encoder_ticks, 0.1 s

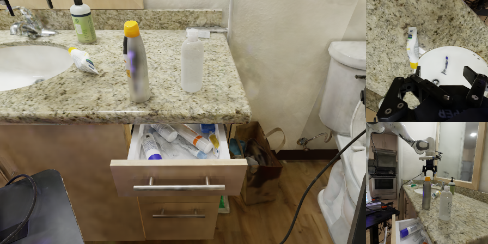R joints -21 7 -21 -117 3 124 -49, 378 433 178, 1 -1 -100, -100 -8 -1, 88. Camera 330 -342 386, 42 63 -65, 84 -55 0
1812,2128,1811,722,2080,3454,1491,88

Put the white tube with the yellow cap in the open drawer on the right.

1752,2283,1811,857,2152,3460,1391,88
